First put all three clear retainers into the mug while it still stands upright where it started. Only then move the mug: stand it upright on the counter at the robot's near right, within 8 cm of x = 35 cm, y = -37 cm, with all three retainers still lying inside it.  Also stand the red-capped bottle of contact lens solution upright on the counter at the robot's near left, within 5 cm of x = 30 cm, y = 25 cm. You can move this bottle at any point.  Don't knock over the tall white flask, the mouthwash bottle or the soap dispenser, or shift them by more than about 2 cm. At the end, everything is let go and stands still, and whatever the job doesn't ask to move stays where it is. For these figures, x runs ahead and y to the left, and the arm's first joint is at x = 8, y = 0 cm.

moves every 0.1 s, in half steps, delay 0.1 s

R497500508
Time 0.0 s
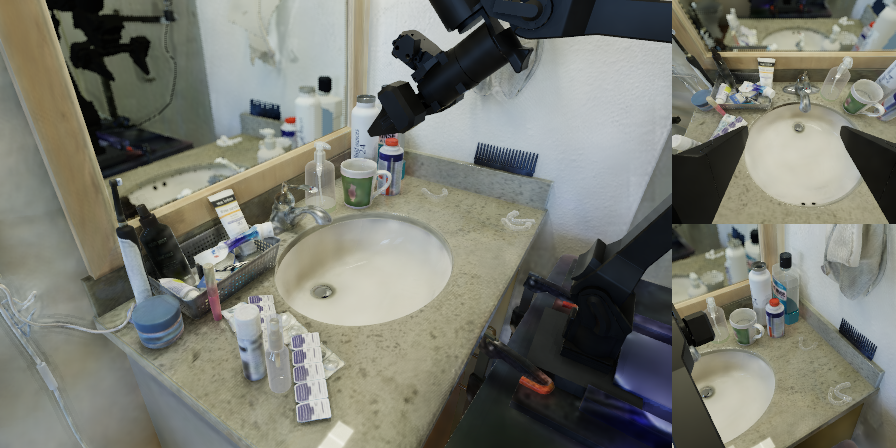C530 R523548407439567543557500582086

R490504533500504500500
R481508562500508500500
R474516596500514500500
R475524626501518502500
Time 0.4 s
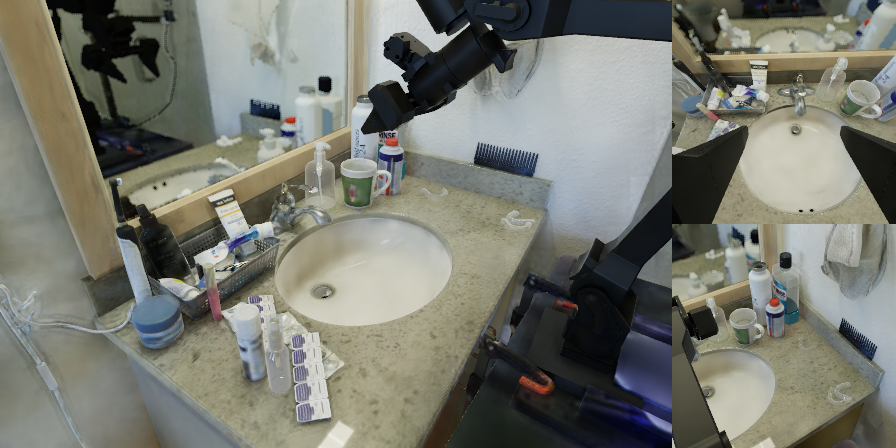C530 R521550415441567545561500579086

R483536653501520502500
R495552672502520499500
R514568685502520499500
R533582690503522501500
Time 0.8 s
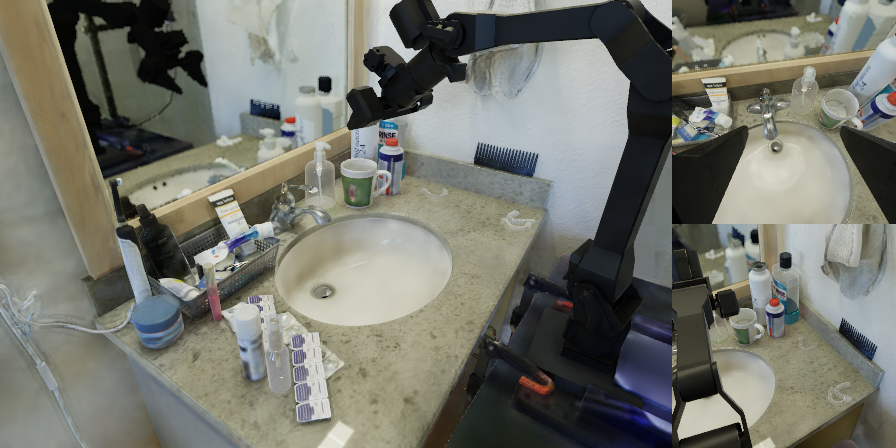C530 R519559446448567553571500570086

R554592688501522502500
R572598674501522502500
R584598656503520501500
R586596631503518501500
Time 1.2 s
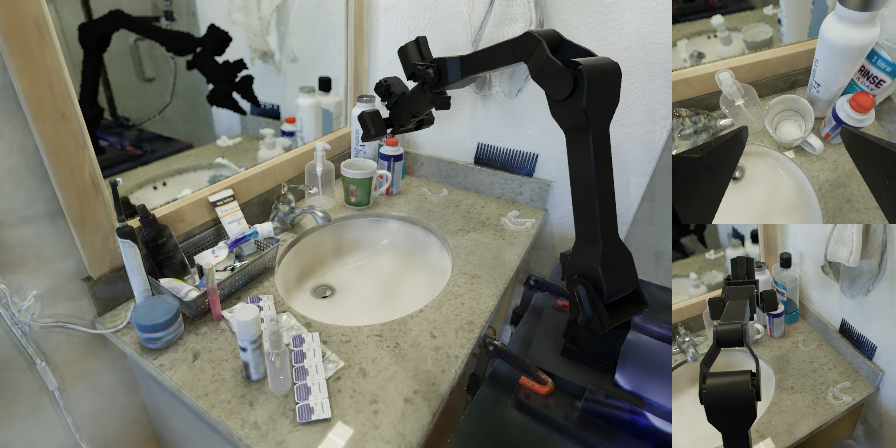C530 R531579482456567560581501558086

R579582603503514501500
R564562573502512499500
R540536542502506499500
R514512518
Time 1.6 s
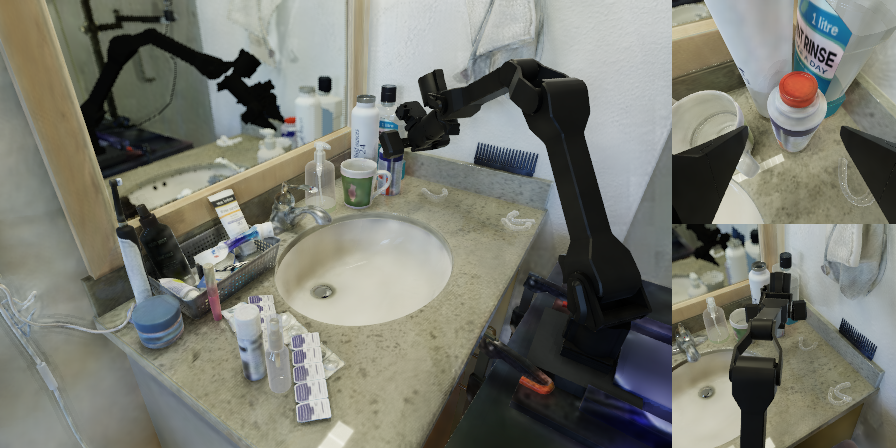C530 R546595501462567564587501550086

R502500506
R501496502
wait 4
R501496502
hold
R492506508500500500492
R486510517500498500492
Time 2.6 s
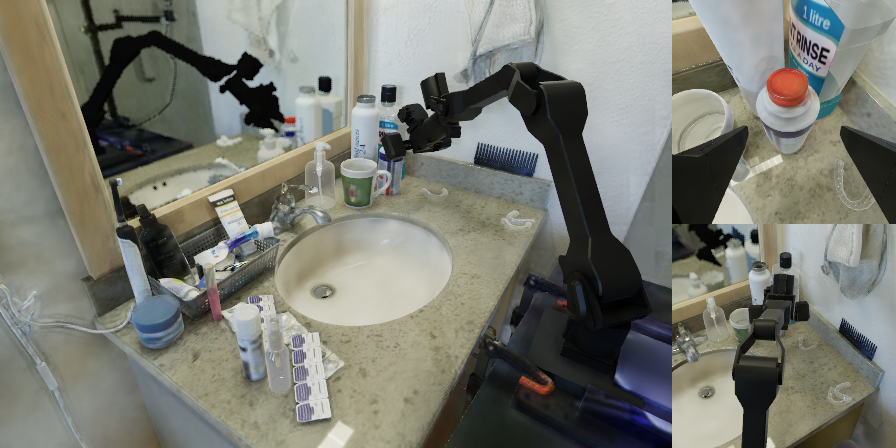C530 R546596502462566565587501550083

R483514520
R483516520500496500500
R484514518
R485512515
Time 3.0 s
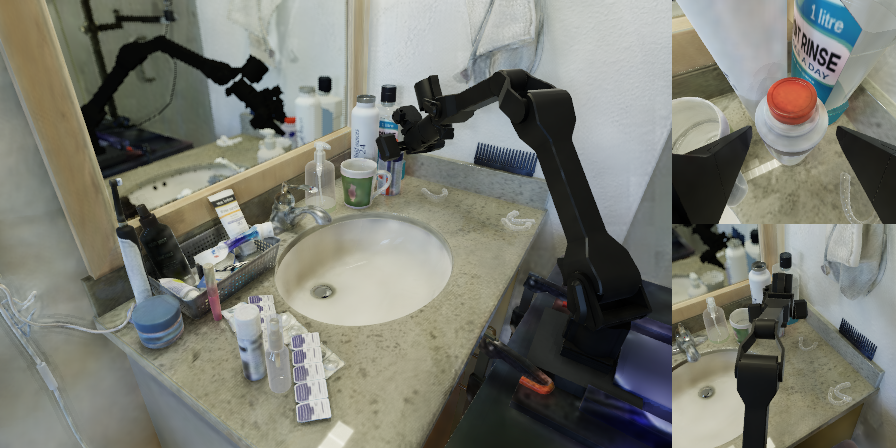C530 R543598506461566565586500551079

R487510514500496500500
R488508514
R490510513
R494506507500500500467
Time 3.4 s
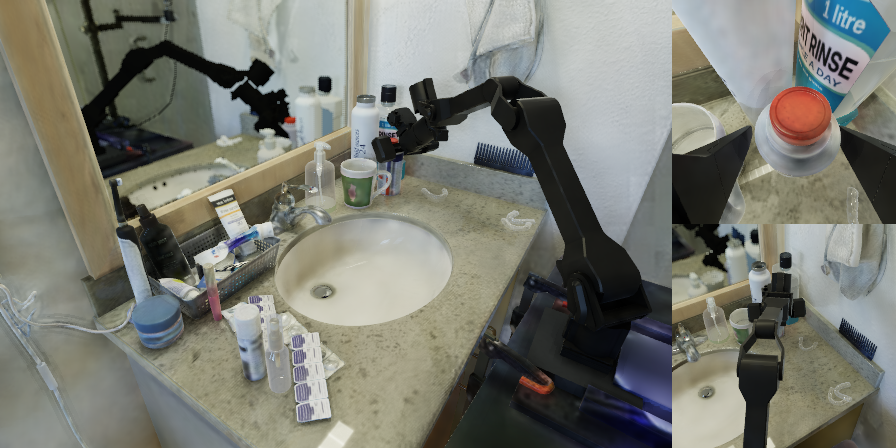C530 R541600509460565564585500553079

R498504501500500500467
R500502500500500500482
R499504498498500501493
R500502500498500501493
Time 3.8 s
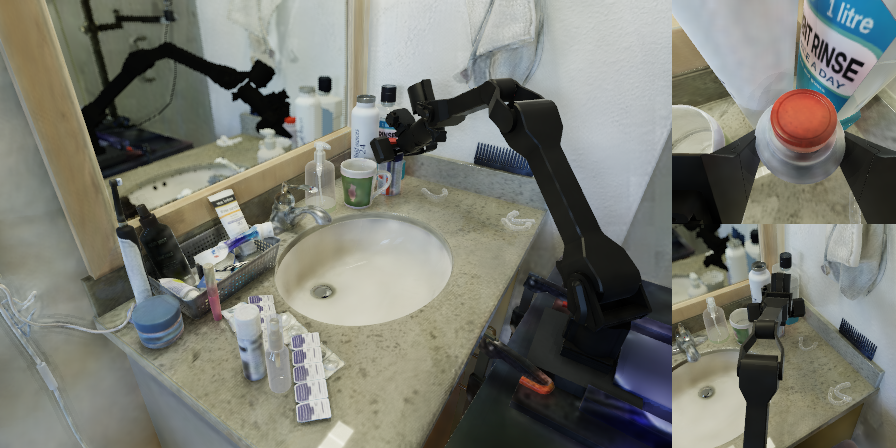C530 R540601510459565564585500553053

R500502500500500500493
R502490499
R501476497
R500470500
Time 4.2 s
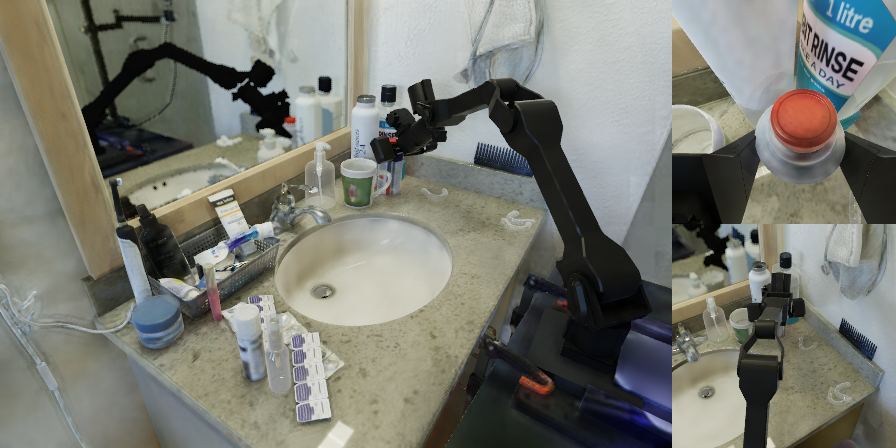C530 R540601509460566563585501553053

R498462501
R498462501
R501474502
R498486501
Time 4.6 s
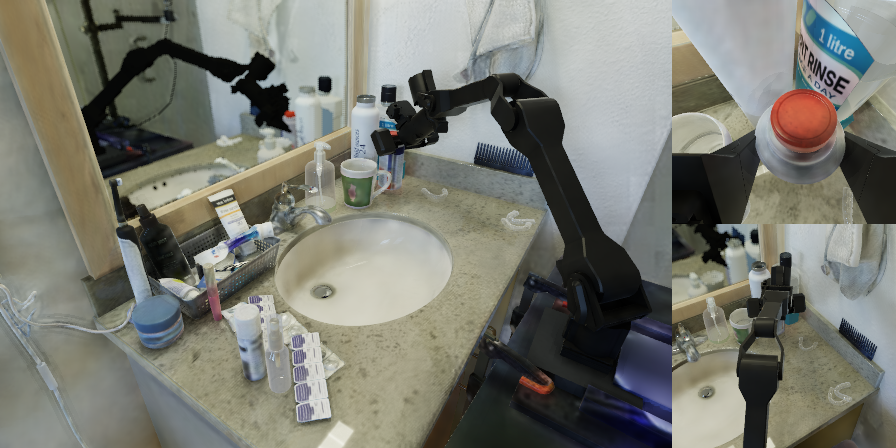C530 R540595509460566563585501553053

R498492501
R500494500
R498492501
R499494503
R498496501
R500496500
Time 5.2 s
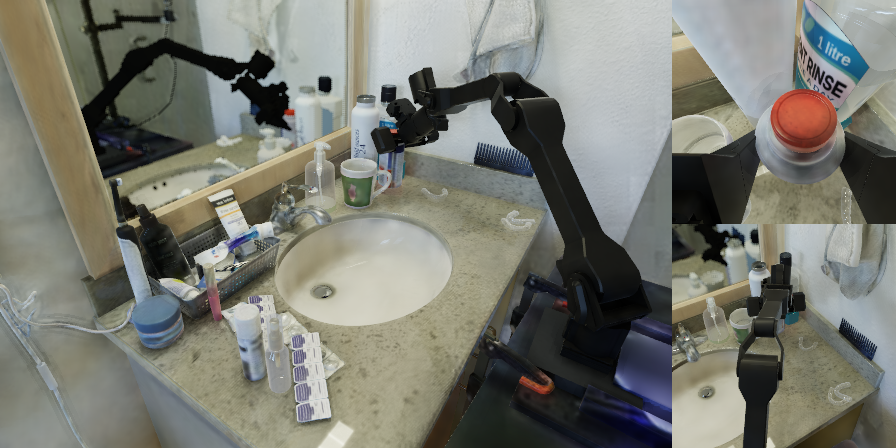C530 R540594509460566563585500553053

hold
hold
hold
R506494498
R519482490
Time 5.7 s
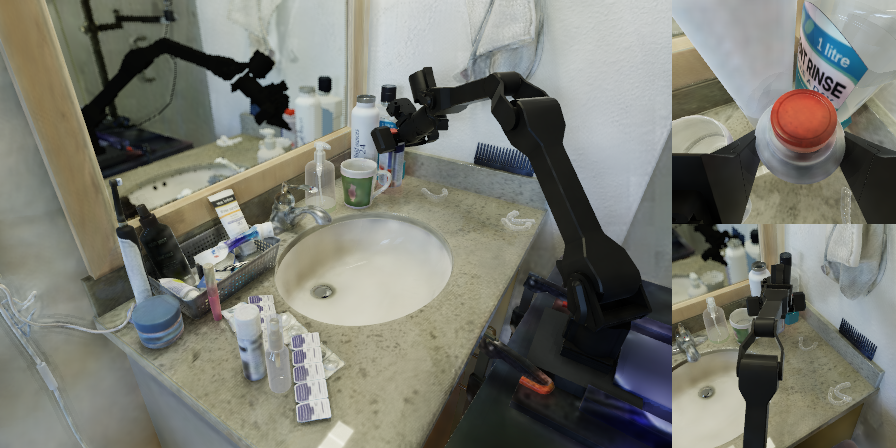C530 R540594509460566563585500553053

R540466476500504500490
R558458462500508500490
R571450448500510500490
R577450435500510500490
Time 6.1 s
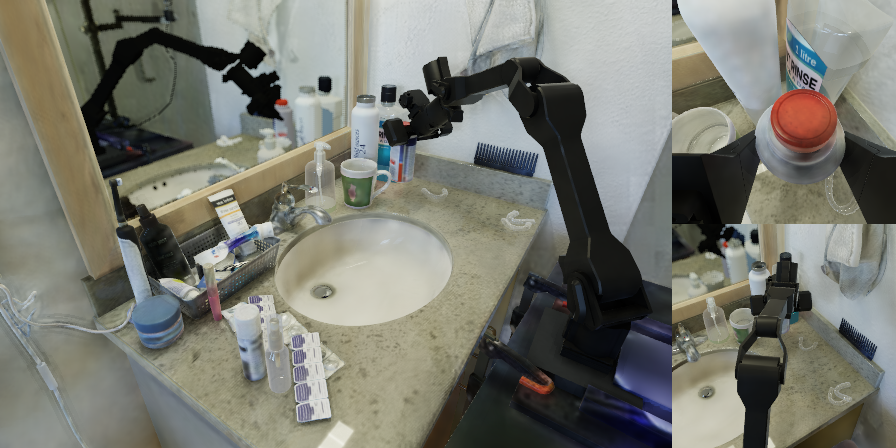C530 R549587504462566565586501550053

R578452423500510500490
R578460417500510500490
R573474412500510500490
R564484416500510500490
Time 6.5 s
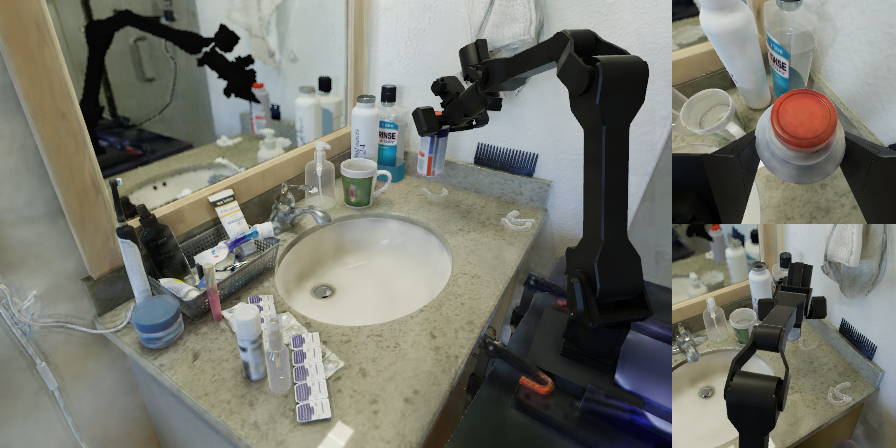C530 R564577488467566568590501544053

R551490426500508500490
R535494444500506500490
R522500465
R509500485
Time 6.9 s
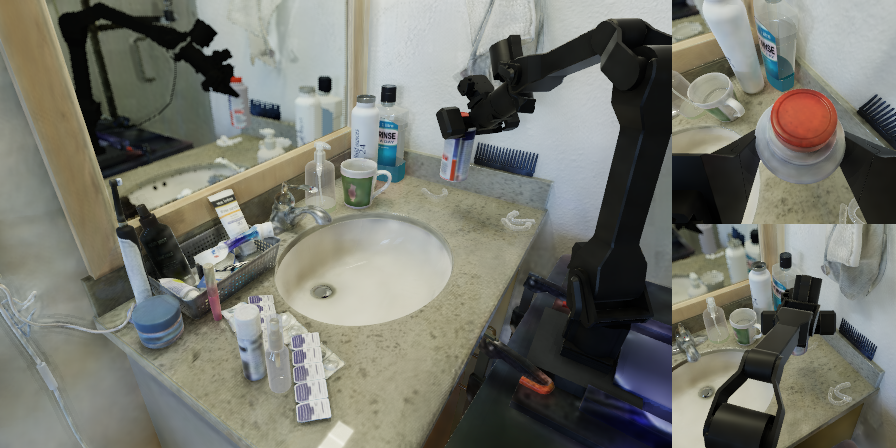C530 R574574475470565569592501539053

hold
hold
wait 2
R493502499
R474502489500496500490
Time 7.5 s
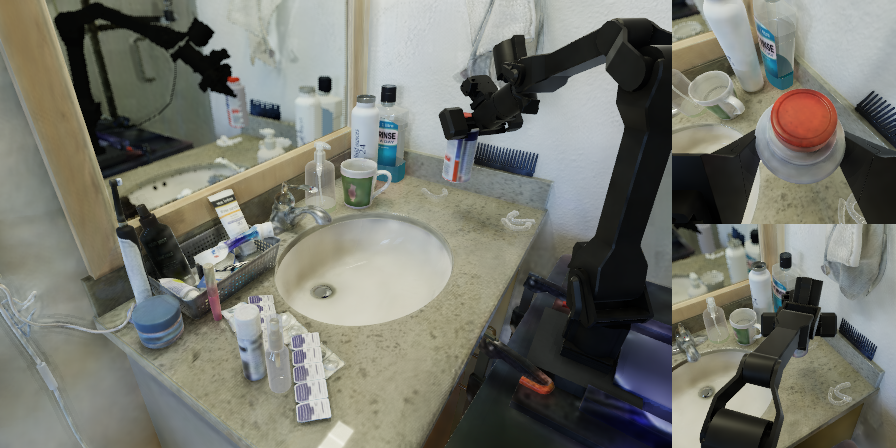C530 R574574474470565570592501539053

R442506477498488501490
R414508463500480500490
R394510445500476500490
R375514427500470500490
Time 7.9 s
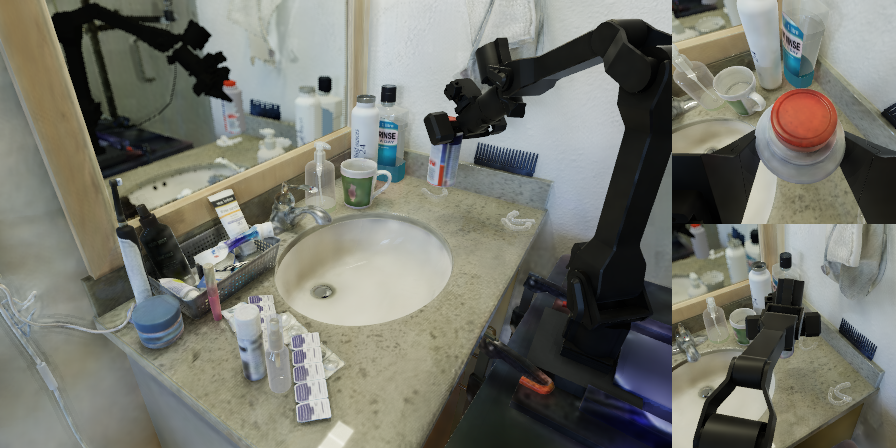C530 R562575468464566566588500548053

R366516409500466500490
R360518390500462500490
R360518370500460500490
R369522351497458499490
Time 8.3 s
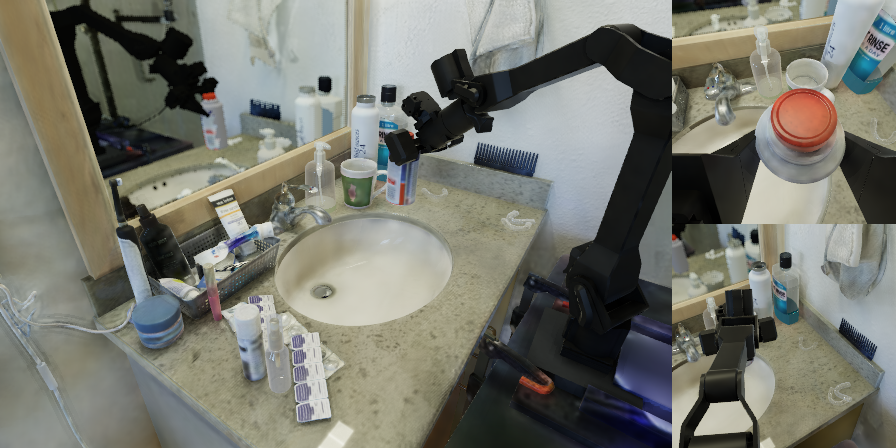C530 R534578449449566556574500568053

R381524333497454499490
R395526321500452500490
R414528313500452500490
R436528308500452500490
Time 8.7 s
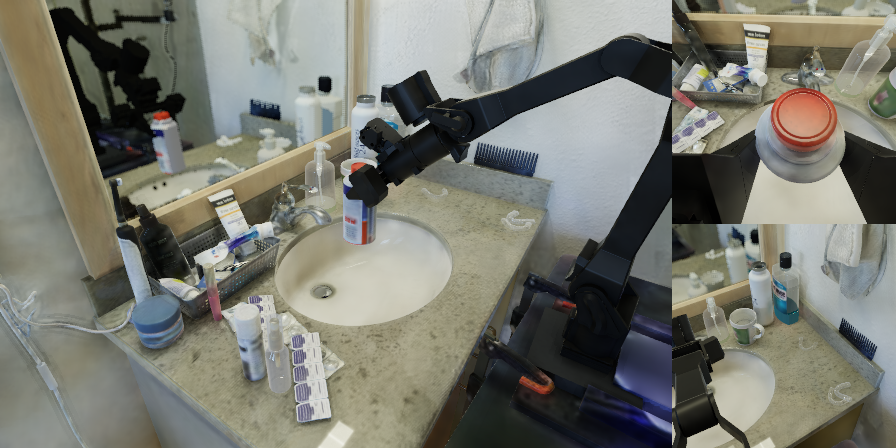C530 R511583415434566536548500588053

R456528310500454500490
R477528314500454500490
R495528324500456500490
R511528337500458500490
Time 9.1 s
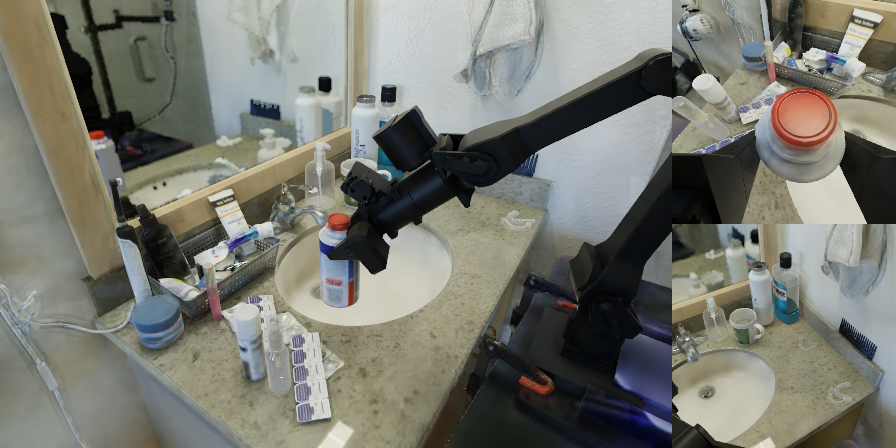C530 R503588377426566512517500599053

R524526353500462500490
R531522369499464503490
R534520390498468501490
R536520411500474500490
